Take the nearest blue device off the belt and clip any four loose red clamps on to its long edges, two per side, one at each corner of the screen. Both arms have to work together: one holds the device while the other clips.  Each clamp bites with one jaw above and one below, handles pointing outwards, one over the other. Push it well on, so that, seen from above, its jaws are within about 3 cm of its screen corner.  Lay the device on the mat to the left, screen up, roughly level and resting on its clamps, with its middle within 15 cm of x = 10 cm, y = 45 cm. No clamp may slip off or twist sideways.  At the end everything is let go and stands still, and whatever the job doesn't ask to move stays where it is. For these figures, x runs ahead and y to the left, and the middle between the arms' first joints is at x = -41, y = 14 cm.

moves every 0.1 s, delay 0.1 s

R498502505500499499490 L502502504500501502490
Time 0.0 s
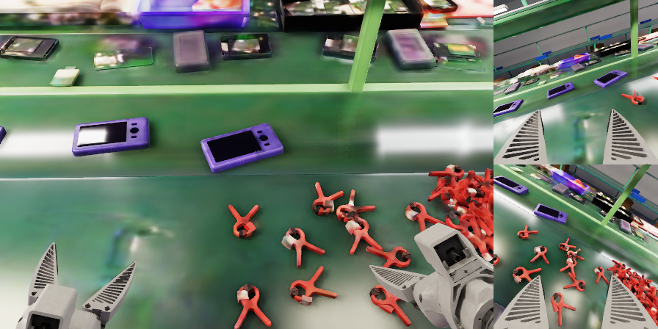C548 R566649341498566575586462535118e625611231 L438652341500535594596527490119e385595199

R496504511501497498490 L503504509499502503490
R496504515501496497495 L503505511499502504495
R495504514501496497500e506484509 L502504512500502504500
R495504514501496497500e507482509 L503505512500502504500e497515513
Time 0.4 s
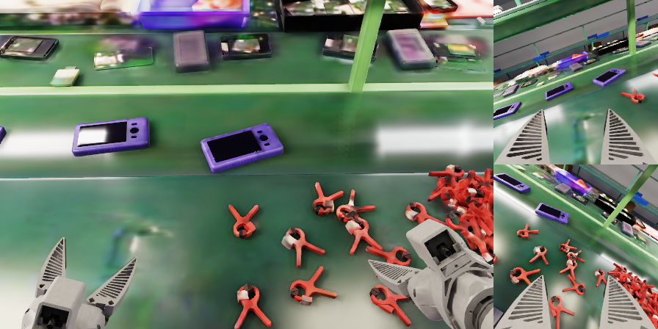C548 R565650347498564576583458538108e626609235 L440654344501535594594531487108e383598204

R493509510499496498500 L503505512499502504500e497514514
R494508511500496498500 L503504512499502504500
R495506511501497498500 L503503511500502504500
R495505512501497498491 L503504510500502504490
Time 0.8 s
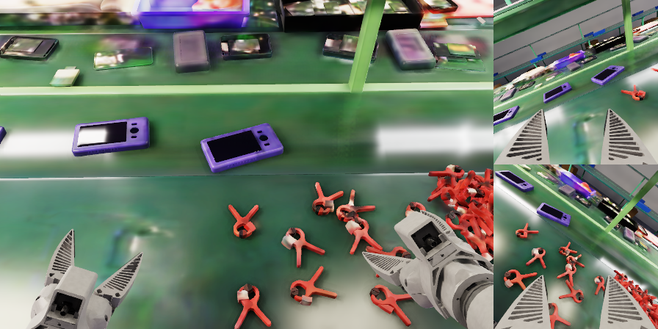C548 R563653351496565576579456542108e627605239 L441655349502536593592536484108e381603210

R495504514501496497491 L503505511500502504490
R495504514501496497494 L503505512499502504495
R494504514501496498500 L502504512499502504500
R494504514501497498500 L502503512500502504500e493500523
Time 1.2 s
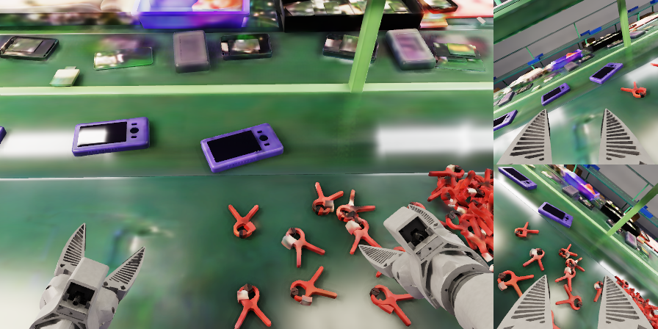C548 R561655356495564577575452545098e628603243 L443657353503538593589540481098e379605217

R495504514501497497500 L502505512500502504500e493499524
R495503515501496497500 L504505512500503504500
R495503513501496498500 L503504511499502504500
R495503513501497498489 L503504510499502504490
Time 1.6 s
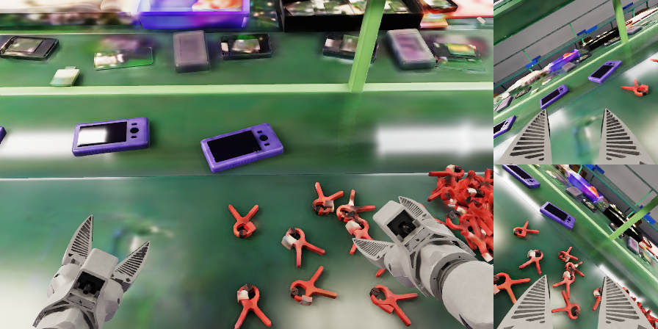C548 R560657361493563577572449548098e628600248 L444660357504539592587544477098e377606224

R495504513501497498489 L502502512500502504490
R495504515501496497495 L502504512500502504494
R495505514501496497500 L502504513500502504500
R494504514501496497500e499504515 L502504513500502504500e496497524
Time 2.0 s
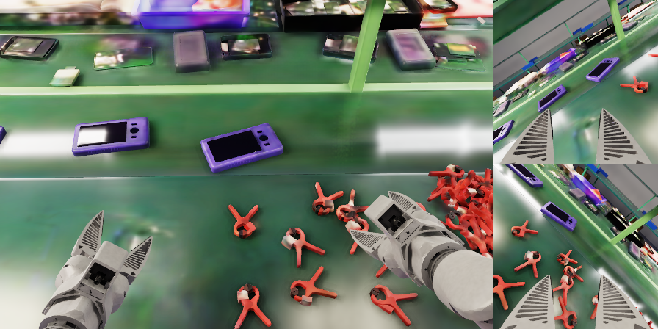C548 R558660366492563577567446551087e628599252 L446661361505540592584548474087e376607232

R495499517502496498500 L501503513500502505500e497496524
R496487526505496497500 L502503513500502505500
R497491521504497497500e499510518 L501502512500502504500
R497485524505497497490 L501501512500502504490
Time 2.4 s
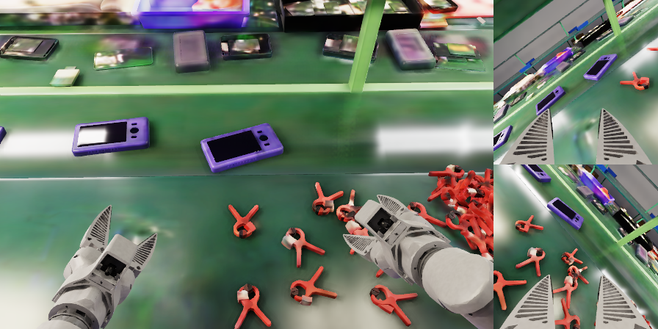C548 R556665368490565576564445555087e628601256 L447663364506540591580552472087e375607239

R495485525505497497490 L503504511499502504490
R496490523504496497494e496516515 L503503513500502504495
R495484527505496497500 L501501514500502504500
R495496519503497498500 L501502514500502504500
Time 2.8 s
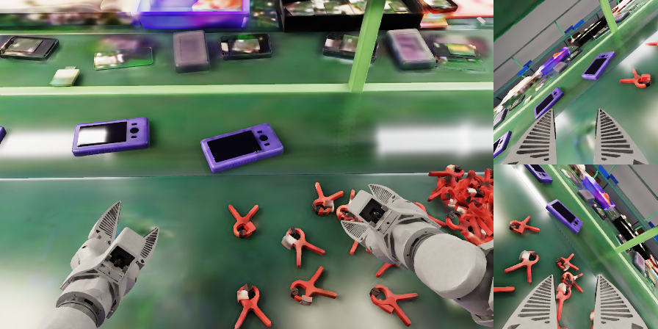C548 R555665375489563577558441556076e626606262 L448665368506542591577556469076e375607245

R495495520503497498500 L503503513500502504500e503510513
R496499517502497498500e492519508 L503502514500502504500e504511512
R496498515502497498500e493517507 L502500513500501504500
R495504512500497498490 L501500513500502504490
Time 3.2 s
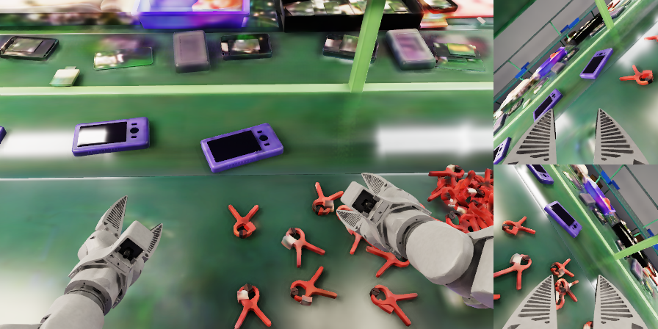C548 R553665382488560579553437557076e624613266 L450668373507544590572560465076e376610251

R495504513500497498490 L501500514500502504490
R496500517502497498494 L502503513500502504494
R496500516502496498500 L502502513500502504500
R495501516501496498500 L502501514500502504500
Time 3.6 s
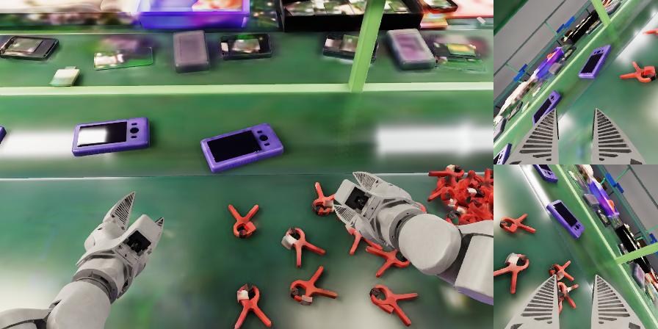C548 R551668387486561578548435559066e622616268 L451669377507545589568563463065e377612257

R496500516502497497500e495507508 L502501514500502504500
R495500517502497497500 L502501514500502504500
R496503513501497498500 L502501512500502503500
R497500514501497498490 L502501512500502503490
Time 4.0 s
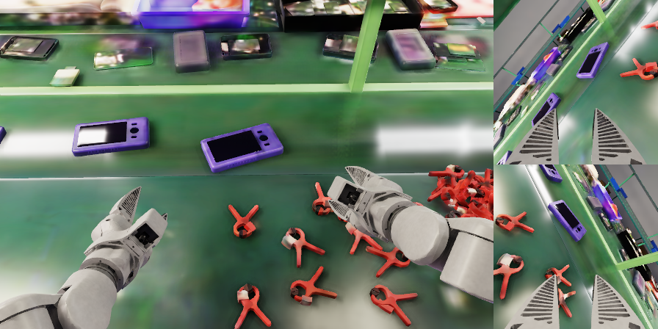C548 R549670392485560578543432560066e620618271 L453670381508546589563566460065e379613262

R495501515501497498490 L502503512500502504490
R494501516502496498495 L502503513500502504495
R494500516502496498500 L502502514500502504500
R495501515501497498500 L502502514500502504500
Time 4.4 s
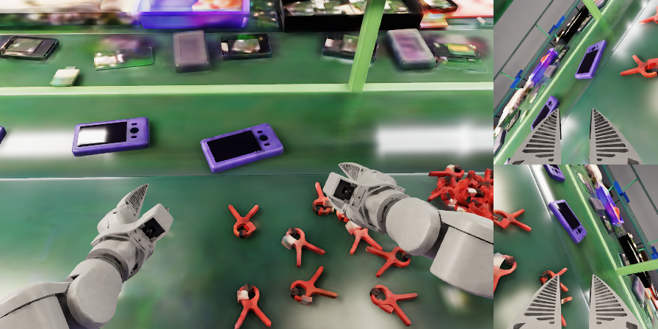C548 R548672397483560578537430561055e619619274 L454673385508547588558569457055e380613267

R495501516501497498500 L503501514500502504500
R494501516502496498500 L503502513500502504500
R495501514502496498500 L502501512500501503500
R495501514501497498490e494507506 L502501512500501503490
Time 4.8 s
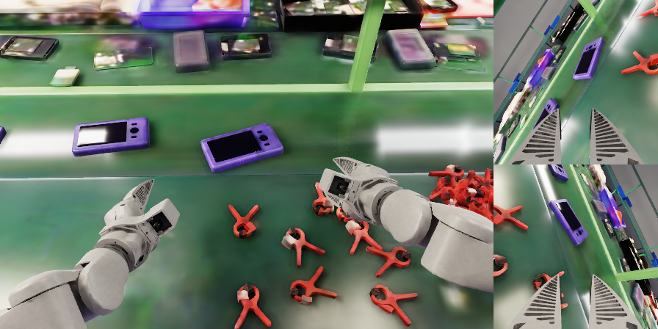C548 R546673402481559578532428562055e617620277 L455674390508548587554572455055e381614272

R494502514501497498490e493507508 L503503512500502504490
R493504514501496498494 L503503513500502504495
R494504514501496498500 L502502514500502504500
R495501516501496497500 L503502513500502504500e504494516
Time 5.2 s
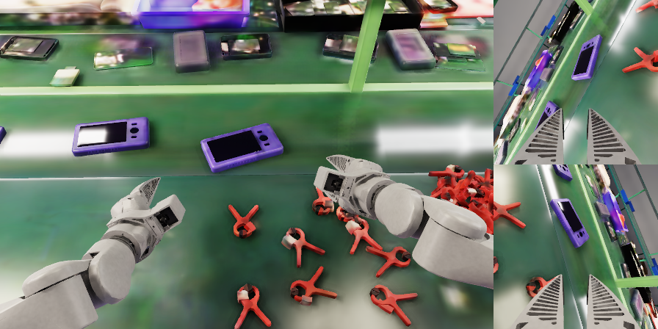C548 R545675407480559578526426562044e615621279 L457676394509549587548574453044e383614277

R494502515501496497500 L502502513500502504500
R494501516501497498500 L501499515500502504500
R494501514501497498500 L502500513500502503500
R494501513501496498490 L502501512500501503490
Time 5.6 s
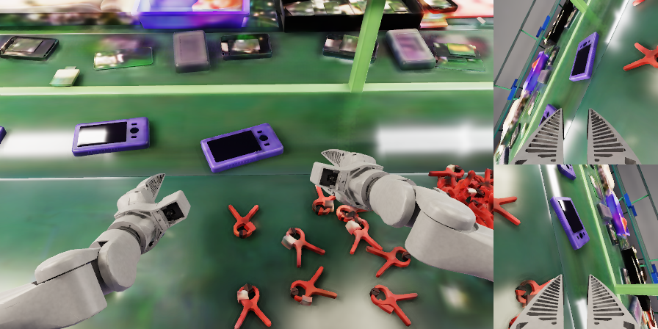C548 R543677413479559578521425563044e613622282 L458678398509550586543576451044e385612283

R494502514501496498490 L503502512500502504490
R495503515502497498495 L504503513499502504494
R494503515502496498500 L503502514500502504500
R494504514501496497500 L503501514500502504500
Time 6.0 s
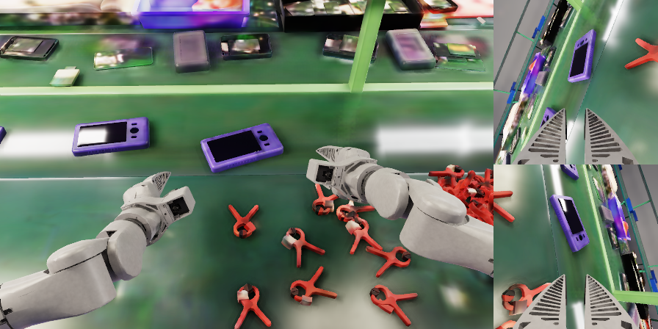C548 R541679418477559578515423562034e611622285 L459680402508552585537578449033e387612287

R494503515501496497500 L504503512499502504500
R493502515501496498500 L504501513500502504500
R494502513501497498500 L503501512500502503500
R495502513501497498489 L503502512500502503490
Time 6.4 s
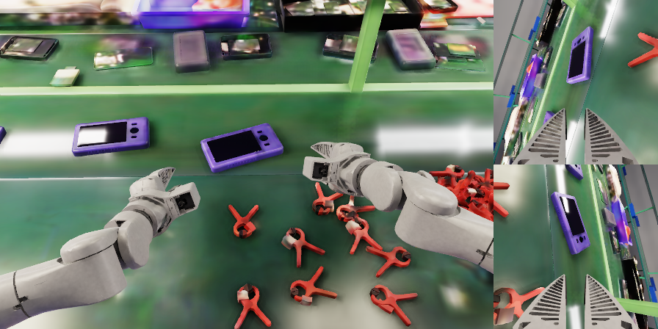C548 R540681423475559577509422562034e609623289 L460682406508553584532579447033e390611292

R494503513501496497489 L504502512500502503490
R494503514501496497494 L505503512500502504495
R493503515501496498500 L505502513500502504500
R494503515501496498500 L505502513499503503500
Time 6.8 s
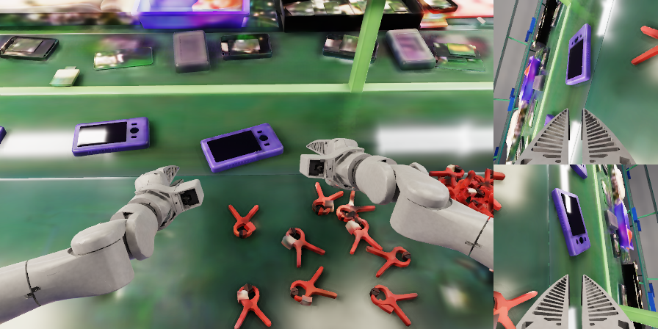C548 R538683428474559577504421562022e606623292 L462684410508554584526580446022e392610296

R494503514501496497500 L504502513500503503500
R494503514501496497500 L504502513500502504500
R494502513501497498500 L504503511499502504500
R494502513501497498491 L504501512500502503491
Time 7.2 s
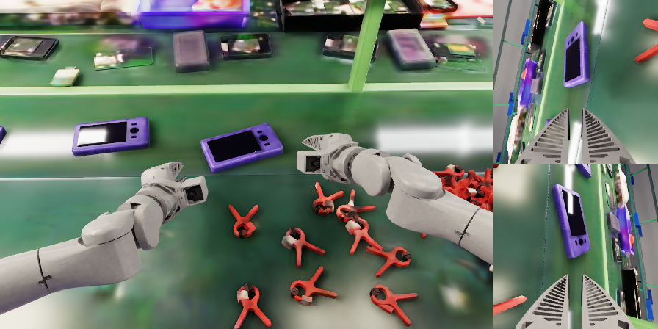C548 R537685433472559576498421561022e603624296 L463686415508556583520580444022e395608300

R494503513501496497491 L504501512500502503491
R494504514501496497495 L505503512500502504494
R494503514501496497500 L505503513500502504500
R493503514501496498500 L505503512499503504500
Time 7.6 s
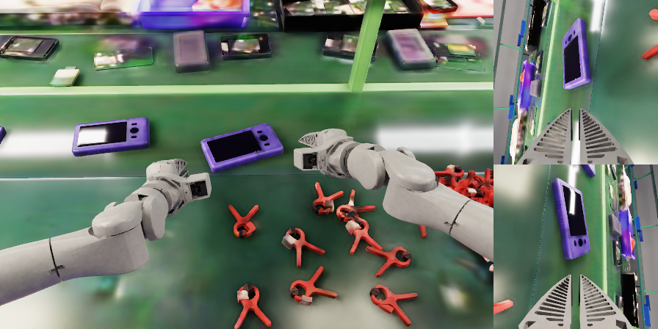C548 R535687438471559575493420560013e599624299 L464687419507556582515581444012e397607304

R493503515501496498500 L505502512499503504500
R494503514501496497500 L505501513500502503500
R494502513501496497500 L505502511500502503500
R494502512501497498493 L505503509500502503493
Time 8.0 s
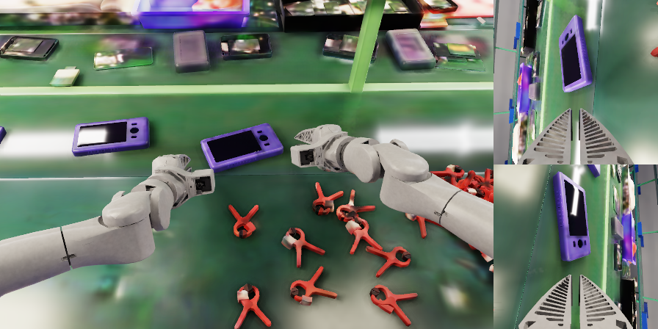C548 R533689444469559574486420558013e595624303 L465689423507558581509581442012e401605308

R495502511501497498493 L504502509500502503493
R495501510501497498500 L504502508500502503500
R495500509501498498506 L503502508500502502506
R495500509501498499505 L503501507499502502506
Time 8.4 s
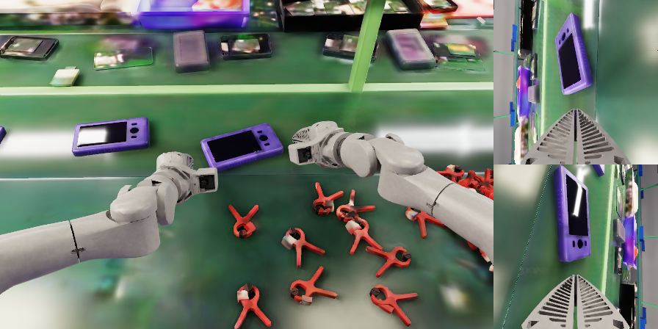C548 R532690447469560574482420557001e591623306 L466690426507558581504581442001e404605310

R495500508501498499505 L503502506499501502505
R497500507501498499505 L503501506
R496500506501498499505 L503502505500501502500
R497500506501498499505 L502502504
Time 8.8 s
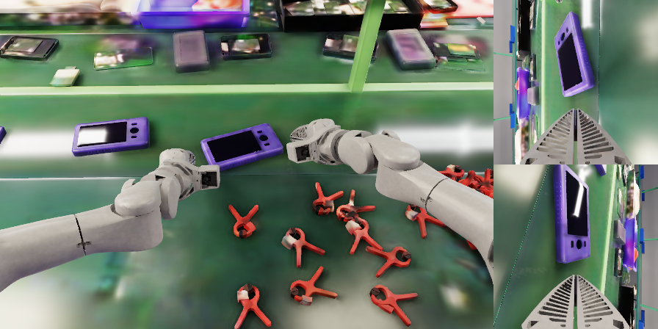C548 R531691450468560574480420556001e588623308 L467691428506559581502581441002e406604312

R497499506501498499505 L503501504
R497499505501498499505 L502501503500501501500
R497499505500499499505 L502502503
R497500504500499499505 L501501503500501501500
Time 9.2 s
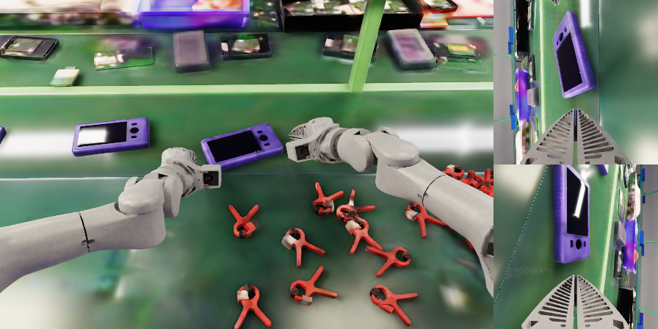C548 R531692451467560573478420556001e586623309 L467691430506559581500581441002e407604313

R497500503501499499505 L501501502
R498500503501499499505 L501501502500501501500
R498500503500499500505 L502502502
R498499503500499500505 L502501502499501501500
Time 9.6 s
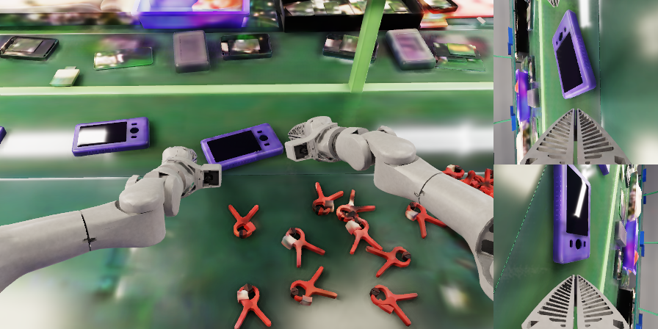C548 R531692452467560573477420555001e584623310 L468691431506559581499581441002e408603314

R497499503501499499505 L502501502
R497499503501499499505 L501500503500501501500
R498499503500499499505 L501501502
R498499503500499500505 L501502502500501502500
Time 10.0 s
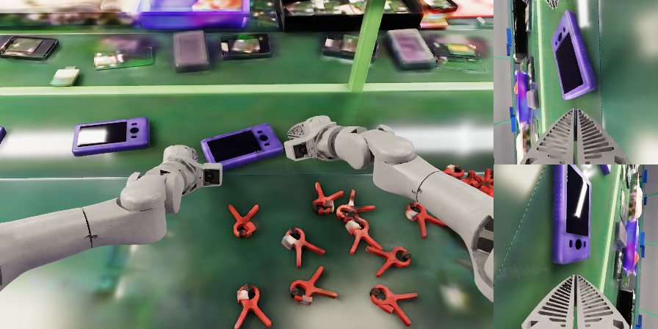C548 R530693453467560573476420555001e582622311 L468692431506559580498580441002e409603314

R497500503500498500505 L501502502
R498500503501499499505 L502501502
R498499504501499499505 L501501502
R498499502501499500505
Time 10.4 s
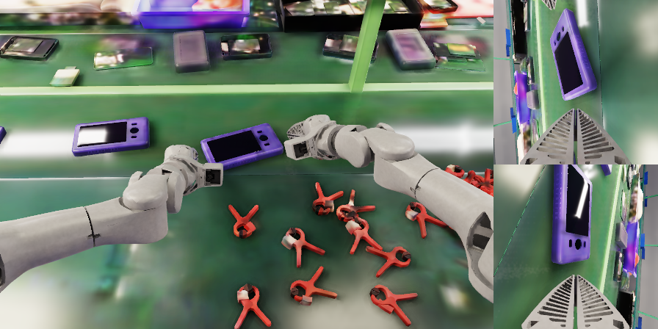C548 R530693454467560573475420554001e581622312 L468692432506559580496580441002e409603315

R498498501500499500505
R499498501500500500505
R500499501500500500505
R499499500500500500505
